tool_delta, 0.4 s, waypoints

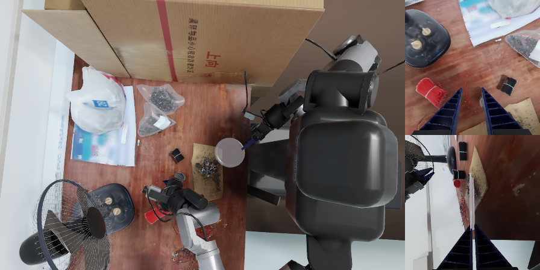R 184 1095 24, -72 33 -61, 25 94 21, 6. L -156 1004 -132, -55 80 23, 38 0 92, 38. Camera 1163, 0 100 7, 100 0 0

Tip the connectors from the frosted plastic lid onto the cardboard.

R510515467507513503494 L500500500500500500501
